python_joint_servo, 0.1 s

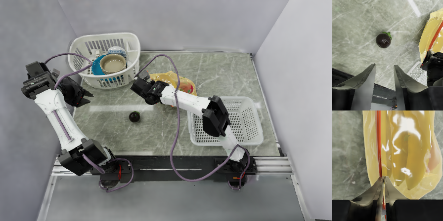R joints 59 130 117 -52 43 10, 349 63 128, 74 -8 -67, 40 -74 53, 3. L joints 35 73 89 -82 24 -23, 230 367 278, 53 -12 -84, 65 -58 50, 28. Camera -173 44 923, 47 -1 -88, 0 -100 1
right.servo_j([1.029, 2.264, 2.041, -0.915, 0.745, 0.172])
right.gripper.move(0.003)
left.servo_j([0.606, 1.274, 1.555, -1.434, 0.417, -0.393])
left.gripper.move(0.028)

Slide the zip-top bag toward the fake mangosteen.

right.servo_j([1.065, 2.230, 2.021, -0.905, 0.698, 0.152])
right.gripper.move(0.000)
